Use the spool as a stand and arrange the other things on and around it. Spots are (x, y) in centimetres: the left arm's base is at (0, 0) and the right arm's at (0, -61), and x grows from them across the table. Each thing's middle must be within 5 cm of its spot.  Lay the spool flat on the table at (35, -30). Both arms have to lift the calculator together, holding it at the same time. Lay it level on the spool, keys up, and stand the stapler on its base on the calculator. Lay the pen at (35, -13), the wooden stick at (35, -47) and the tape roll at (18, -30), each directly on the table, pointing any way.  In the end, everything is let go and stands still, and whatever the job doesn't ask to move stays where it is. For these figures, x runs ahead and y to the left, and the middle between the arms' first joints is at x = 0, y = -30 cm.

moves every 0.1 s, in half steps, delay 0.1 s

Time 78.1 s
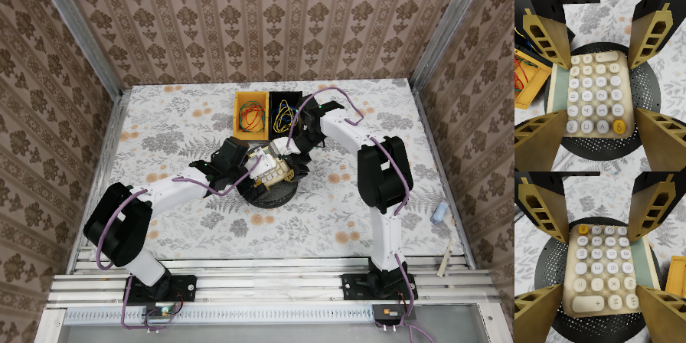C561 R507717375436574479455486588089 L492718367552575540546514412088

R512510501506500506490 L500512496508502503490
R510506501506500504490 L500508498508500503490
R510506501 L500506496
R510504501 L500506496
R510504501 L500506496
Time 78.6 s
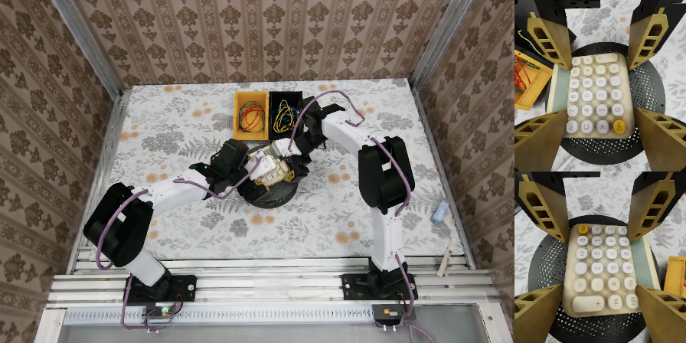C561 R507718376434573481456483588089 L492718368553574542546517413088

R510504501 L500504496
R510504501 L500504496
R510502499 L500504496
R510502499 L500502496
R508502499 L500502496
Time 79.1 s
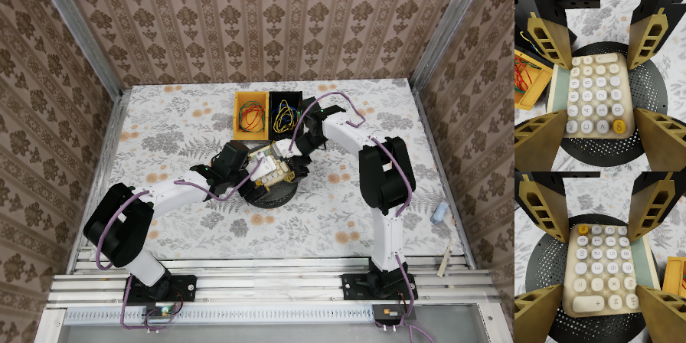C561 R507719376434573482456481588089 L492719368552573543546519413088

R508502499 L500502496
R508502499 L498502496
R508502499 L498502496
R508502499 L498502496
R506502500 L498502496
R506502500 L498502496
R506502500 L498502496
R506502500
R506502500
R506502502
R504500502500500498514 L498500500498502500514
R500500502500500498505 L498498502498502500506
L498498500498502500505
